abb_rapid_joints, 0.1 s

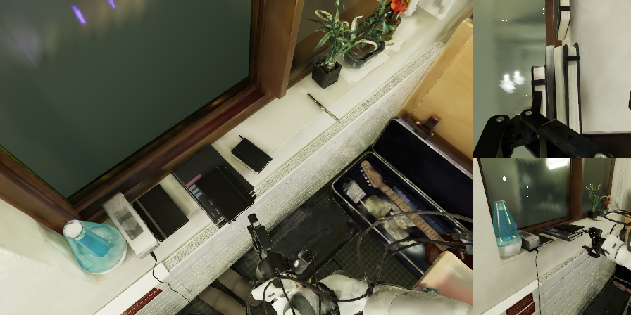R joints 37 11 -8 -142 -130 110 72, 600 129 2, 95 -32 -3, -2 1 -100, 86. Camera 410 350 944, 34 -30 -89, -67 -74 0
MoveAbsJ [36.6,10.6,-8.3,-142.5,-129.6,110.0,72.3], vmax, fine, tool0;
g_MoveTo 86.4;

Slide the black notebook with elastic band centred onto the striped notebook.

MoveAbsJ [36.9,12.9,-8.2,-142.1,-130.2,107.4,73.9], vmax, fine, tool0;
g_MoveTo 87.7;
